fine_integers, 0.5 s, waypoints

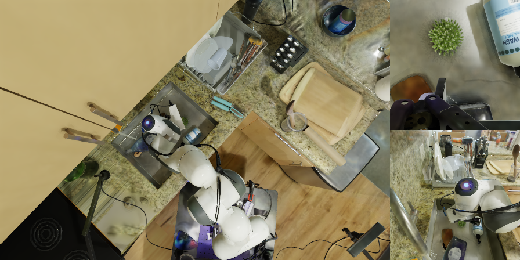R 473 376 162, 10 -24 -96, -87 -49 4, 83. Camera 299 228 1504, 13 2 -99, 12 -99 -1
47332,37615,16187,25553,-14956,3115,8292

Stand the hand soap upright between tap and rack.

41640,31731,8955,25605,-9406,4282,8855
